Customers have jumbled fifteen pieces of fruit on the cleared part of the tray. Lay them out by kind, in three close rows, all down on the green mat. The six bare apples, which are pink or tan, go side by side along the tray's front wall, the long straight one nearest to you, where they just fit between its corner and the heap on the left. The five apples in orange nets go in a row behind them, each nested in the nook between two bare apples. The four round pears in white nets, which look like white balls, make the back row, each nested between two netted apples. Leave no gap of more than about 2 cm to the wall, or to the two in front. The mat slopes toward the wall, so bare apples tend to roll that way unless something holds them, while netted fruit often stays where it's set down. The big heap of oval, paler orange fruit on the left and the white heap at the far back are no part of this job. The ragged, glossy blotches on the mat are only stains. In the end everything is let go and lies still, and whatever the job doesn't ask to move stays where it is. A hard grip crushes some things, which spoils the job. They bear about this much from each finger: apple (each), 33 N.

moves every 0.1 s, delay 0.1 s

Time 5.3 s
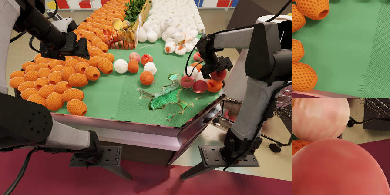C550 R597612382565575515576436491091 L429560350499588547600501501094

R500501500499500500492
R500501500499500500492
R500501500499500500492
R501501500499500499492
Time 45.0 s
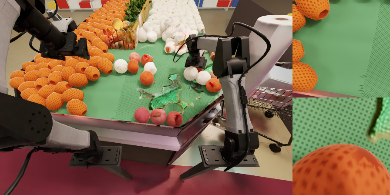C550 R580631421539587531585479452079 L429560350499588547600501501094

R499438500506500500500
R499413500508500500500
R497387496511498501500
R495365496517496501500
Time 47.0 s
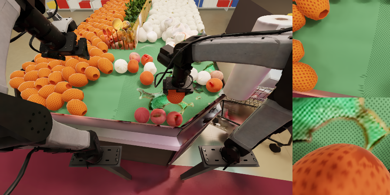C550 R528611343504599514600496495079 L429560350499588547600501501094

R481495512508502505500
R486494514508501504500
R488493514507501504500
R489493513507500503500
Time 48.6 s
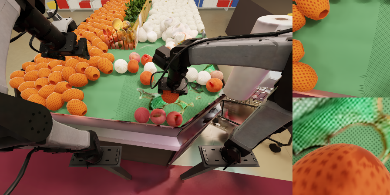C550 R523610345500598520600502493079 L429560350499588547600501501094

hold
R499510499497499503500
R498519499494499506500
R497534499492498509500
R499548496489497510500
R502551493490497507500
R499545494493497505500
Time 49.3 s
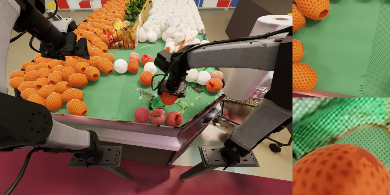C550 R522618346495599516600507493079 L429560350499588547600501501094

R496533495496497505500
R496527497498498505500
R498523495498498504500
R500522493497498503500
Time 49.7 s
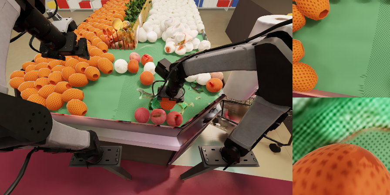C550 R522627346492599515599509494079 L429560350499588547600501501094

R502520492496498503500
R503519491496499502500
R503516490495499502500
R503514490495499502500
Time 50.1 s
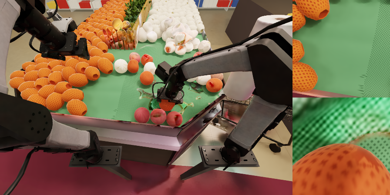C550 R521631347491598516599510494079 L429560350499588547600501501094

R503512490495499502515
R504512489495499502515
R505512489495499501509
R506512486494499500500
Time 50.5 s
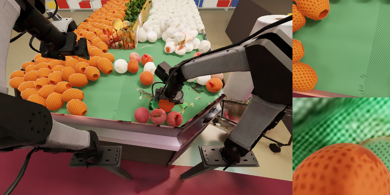C550 R520631348490598517599511494093 L429560350499588547600501501094

R508513485493499500500
R508513485493499500500
R508512486493499499500
R506507491495499499500
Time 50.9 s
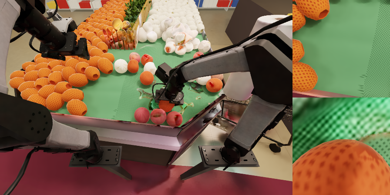C550 R521632346489598515599512494093 L429560350499588547600501501094

R504504495
R504503496
R504503496
R503503497
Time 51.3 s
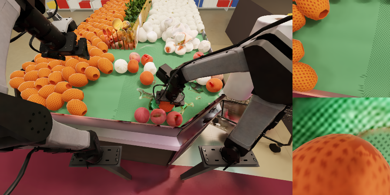C550 R521633345489599513599512495093 L429560350499588547600501501094

R502502498
R502502498
R502501498
R502501499
R501501498
R501501498
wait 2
R501493499500500500500 L496502498500499500500
R501485499501500501500 L491505496499498500500
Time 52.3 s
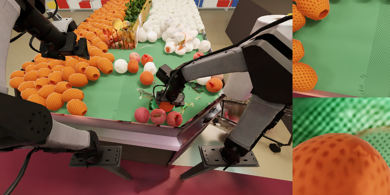C550 R521634345489599512599511495093 L429560350499588547600501501094

R502468499 L480512491498494499500
R502450500503500503500 L469519487496491499500
R513434517508502500500 L456526481494484498500
R521426537513504499500 L448529479494480497500
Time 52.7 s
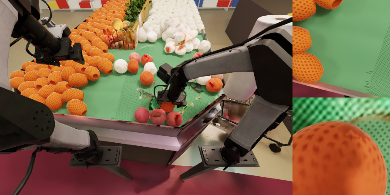C550 R523629343491599509599510494093 L421565347495591542599501511094

R532436558517507494500 L443532477493476497500
R542448569519508490500 L441533477493475497500
R547461575521509486500 L448529482494480497500
R547470580522509484500 L452527486494484498500
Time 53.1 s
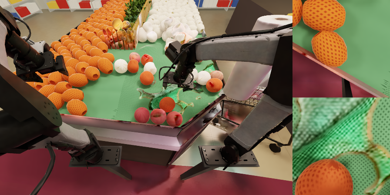C550 R532612360494597523599509487093 L403574337488594531592499539094

R547478583524510482500 L465520491496491499500
R545479587526511481500 L475514494497496500500
R544476595531512482500 L486509497
R543473602534512482500 L493507499
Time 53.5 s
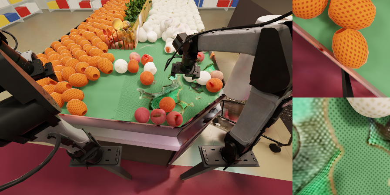C550 R547612380514593535597494477093 L392579334486595526586498551094

R544474603535513482500 L496506500
R545473604536513482500 L497505499
R545474603536513483500 L497506499
R545474602536513484500 L497506499
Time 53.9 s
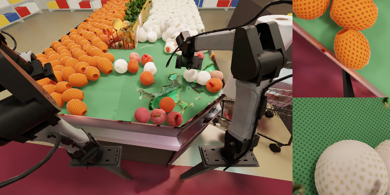C550 R560615406533580551592484464093 L391579334486595526586499551094

R545475599534512485500 L497506499
R545476595532511486500 L498504499
R540478581528509488500 L499502499
R534479568525508490500 L499500499
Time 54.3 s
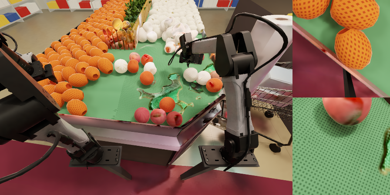C550 R574620432548563561586481453093 L391581334487596526587499550094

R524478548521506493500
R516476536519505495500
R509472525517504496500
R505469521516504497500
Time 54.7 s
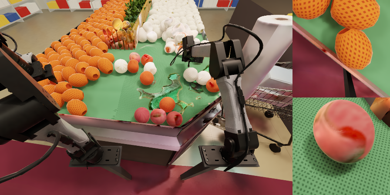C550 R581624443553555564583480449093 L391581334487596525587499550094

R504468518515503498500
R504470516514503498500
R504472515513503499500
R503472514513504499500
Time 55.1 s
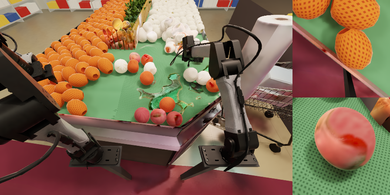C550 R581622444554553566583480448093 L391581334487596525587499550094

R503475513512503499500
R502481510509503499500
R501491506506501500500
R500496503
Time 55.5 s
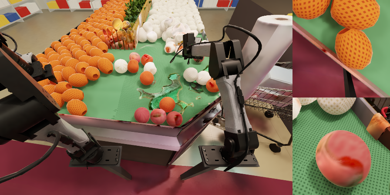C550 R582616447556546569582484444093 L391581334487596525587499550094

hold
R500503499
R500504498
R500505498
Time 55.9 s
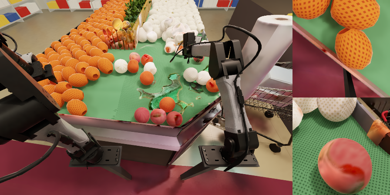C550 R582615448556544570581486444093 L391581334487596525587499550094

R500505498
R500505498
R500505498
R500505498
R500504498
hold
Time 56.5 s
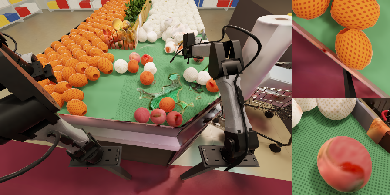C550 R582616448556544570581485444093 L391581334487596525587499550094

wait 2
R499498501
R499498501
R499498501
R501500501503503501500
R502502502506507501500
R507508505510511501500
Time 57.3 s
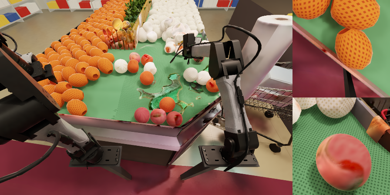C550 R582616447556545570581485444093 L391581334487596525587499550094

R512513508514516502500
R517516514515515502500
R521515518514513502500
R525510520512510501500
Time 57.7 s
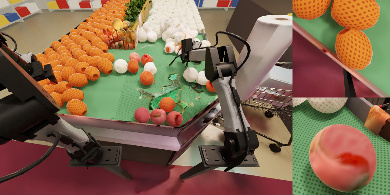C550 R585625450562541567576489436093 L391581334486596526587499550094

R527508521510508501500
R523505517508506500500
R517505514506504500500
R509503510504503500500
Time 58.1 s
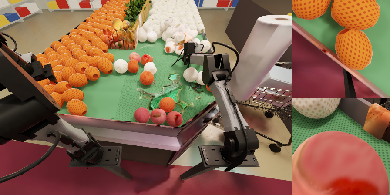C550 R593630456566537565572494431093 L391581334486596526587499550094

R504501508503502500500
R502499504
R501500501
hold
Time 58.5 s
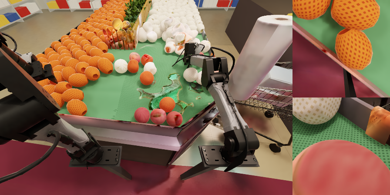C550 R594631458566535566571497430093 L391581334486596526587499550094

hold
R502502499
R501503499
R501503498
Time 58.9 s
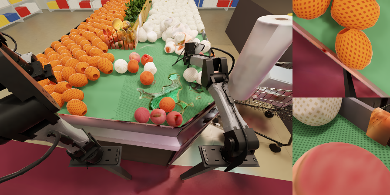C550 R594630459566535566571498430093 L391581334487596525587499550094

R501503498
R501501498
hold
hold
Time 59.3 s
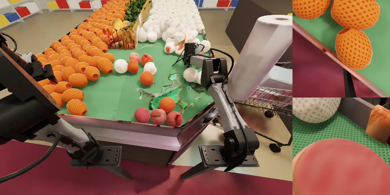C550 R594631458567536565571496430093 L391581334487596525587499550094

hold
hold
hold
hold
